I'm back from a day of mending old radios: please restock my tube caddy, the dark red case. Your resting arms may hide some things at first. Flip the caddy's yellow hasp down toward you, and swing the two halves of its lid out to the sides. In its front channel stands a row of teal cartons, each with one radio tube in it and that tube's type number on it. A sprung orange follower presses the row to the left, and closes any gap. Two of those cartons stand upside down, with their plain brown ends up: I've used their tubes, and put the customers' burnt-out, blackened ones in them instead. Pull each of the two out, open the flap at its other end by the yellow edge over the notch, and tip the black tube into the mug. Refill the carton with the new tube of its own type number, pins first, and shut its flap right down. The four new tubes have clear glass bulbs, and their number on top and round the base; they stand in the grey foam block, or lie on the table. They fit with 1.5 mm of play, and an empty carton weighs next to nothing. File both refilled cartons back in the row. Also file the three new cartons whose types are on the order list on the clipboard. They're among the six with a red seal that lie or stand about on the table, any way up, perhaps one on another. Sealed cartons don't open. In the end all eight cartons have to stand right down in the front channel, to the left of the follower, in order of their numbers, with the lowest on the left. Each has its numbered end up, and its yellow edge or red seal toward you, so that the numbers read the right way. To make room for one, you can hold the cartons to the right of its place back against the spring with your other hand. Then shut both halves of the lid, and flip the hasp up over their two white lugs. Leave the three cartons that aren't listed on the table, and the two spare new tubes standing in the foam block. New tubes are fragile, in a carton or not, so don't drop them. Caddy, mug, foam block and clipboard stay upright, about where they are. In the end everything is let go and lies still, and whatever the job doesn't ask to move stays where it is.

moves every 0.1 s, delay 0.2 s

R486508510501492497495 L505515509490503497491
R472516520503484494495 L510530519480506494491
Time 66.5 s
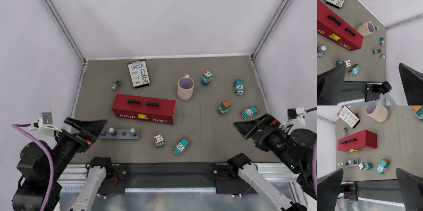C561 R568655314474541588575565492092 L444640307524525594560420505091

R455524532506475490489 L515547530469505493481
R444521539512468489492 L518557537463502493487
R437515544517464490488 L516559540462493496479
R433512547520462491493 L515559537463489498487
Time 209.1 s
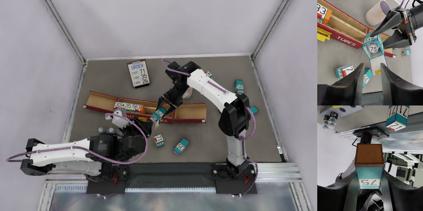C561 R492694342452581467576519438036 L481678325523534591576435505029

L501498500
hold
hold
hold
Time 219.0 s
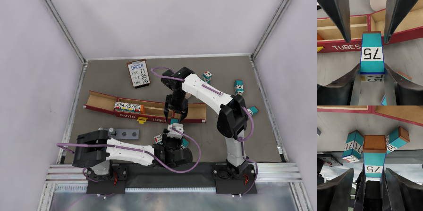C561 R509707342488598482598510485056 L506709330514525596599505484035

R509502497496497496500 L439490525474480483490
R505503498497497497500 L446495522472478483490
R503503501499497499500 L458496520472478481490
R502503502499497499500 L468491520473477478490
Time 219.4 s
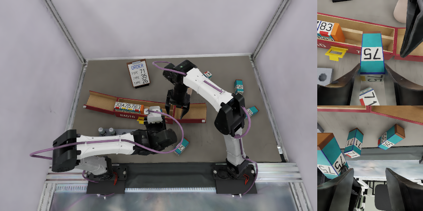C561 R511703344489597480599508485056 L487701340500537593599487505035

R492508509507490505500 L473488521474477475490
R482512514514483510500 L476486522476476474490
R472512519521476516500 L480486524477476472490
R467513520525472519500 L484490525477477472490
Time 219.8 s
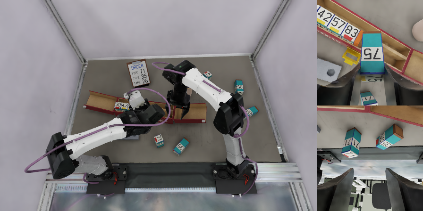C561 R510704344489597480599509489056 L475696351485555582589472535035

R461506519527469521500 L486496526475478471490
R458498520529467522500 L487498527475479469490
R455489522531467524500 L486502527475480468490
R454485521531467524500 L487504526475481466490
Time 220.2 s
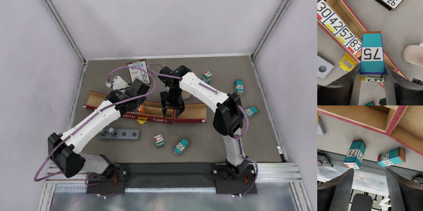C561 R503711349480598491597521515056 L465689363479571567566460563035

R453484519531466524500 L485513523473482466490
R451483519531466524500 L484518520472483465490
R450483519531466524500 L485522513473486467490
R448482518531466524500 L487523507475488469490
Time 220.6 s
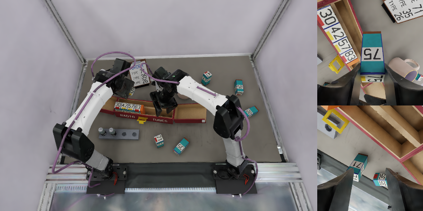C561 R492711355464593505582529549056 L454690376485587548537460584035

R447482518531466525505 L501514500483494475490
R446483518532466525505 L511503496489498481490
R446487519533466526505 L518495495494501486490
R446490520534467526500 L518493496496501489490
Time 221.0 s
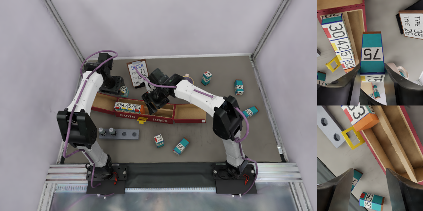C561 R480712360448584512559526577059 L444697380498596528516473595035

R448494520534469525500 L515494497497501491490
R448497520534471525500 L514495497497500492490
R457495514526478520500 L512496498497500493490
R467494508518485515500 L510498498498500494490
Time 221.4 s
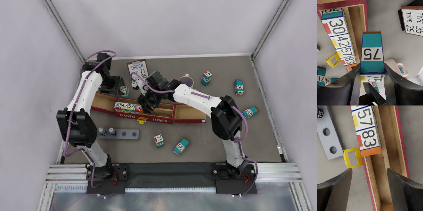C561 R470713365431570515531511594061 L446696380503596527515473595035

R476490502511490511500 L507501499498500496490
R481487498507493510500 L504501498
R485490496505494508500 L501501499
R486492495503495507500
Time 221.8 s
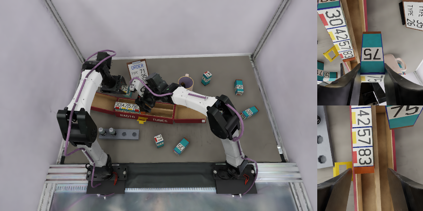C561 R464713369423562516519499598061 L448695379508597525514474596035

R488493495503496506500
R491493497502498505500
R495494500502499504500
R498495502
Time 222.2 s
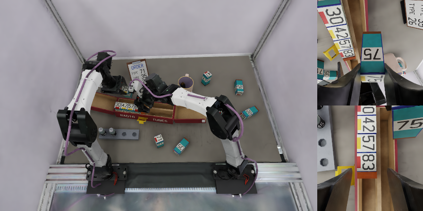C561 R461712368420558514515497599061 L449695379509597524514475596035

R500495503
R501496502
R502497501
R502497501
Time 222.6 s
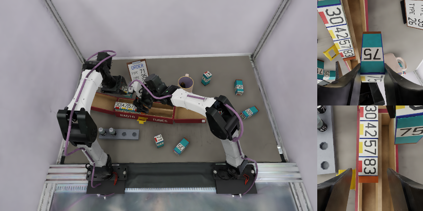C561 R459712367418556513514496599061 L449695379509597524514475596035

R502498501
R502497501
R502497501
R502498501
R502498501
R502498501
R502498500
R502498500
R501498500
R501498500
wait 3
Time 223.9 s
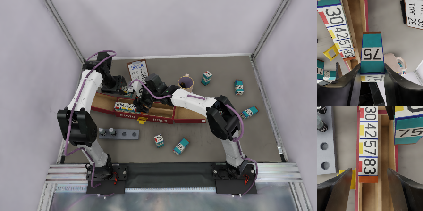C561 R459711367418555514514496599061 L449695379509597524514475596035

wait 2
R497510501
R495521501500502500500
R492530501
R491537502
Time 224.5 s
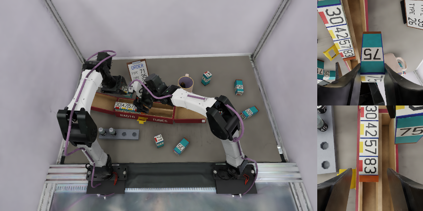C561 R459712367418556513514497599061 L449695379509597524514475596035

R490531502
R490528502
R492525500
R493522499
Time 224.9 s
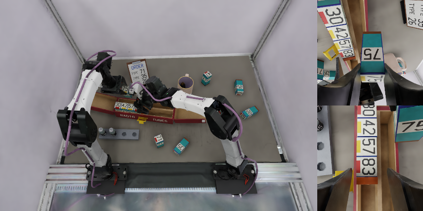C561 R459715368418555515515495599061 L449695379509597524514475596035

R494521498
R494522498
R495521497498500498463
R498515498498501498463
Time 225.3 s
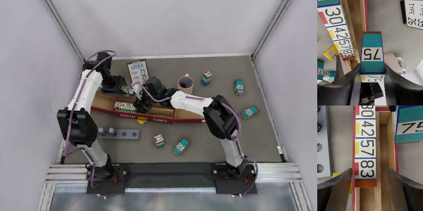C561 R458716369417554516516495599061 L449695379509597524514475596035

R499505499499501499473
R500501501501501500489
R500501501501501500489
R500501501501501500489
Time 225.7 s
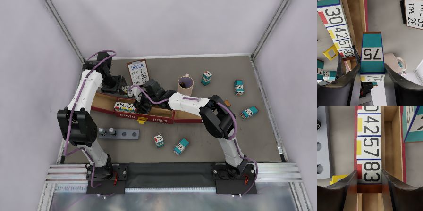C561 R457721367418555514515497599036 L449695379509597524514475596035

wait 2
R506501503
R512502504
R522502502
R532502500
R540503495 L512500493499500501490
R548503494497500496490 L524500487498499501490
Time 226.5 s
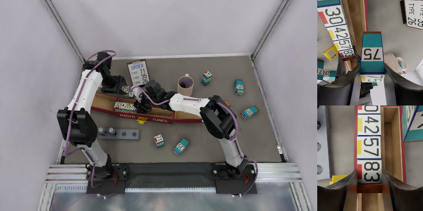C561 R457720367416553516516496599036 L449695379509597524514475596035

R551502492497500494490 L535499481500500501490
R551502491496500493490 L538497477502499500490
R541502492496500493490 L534494478503498500490
R531503494496500493490 L530490481504497500490
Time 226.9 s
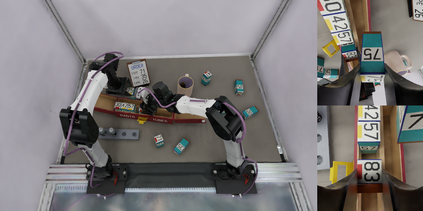C561 R465720366415550517516494599036 L457697376509597522517477596035

R523502495496499494490 L518491490504496500490
R520502496496499494490 L507496495502496500490
R520502496496499494490 L498497499501495500490
R520502496496499494490 L495496500502496501490
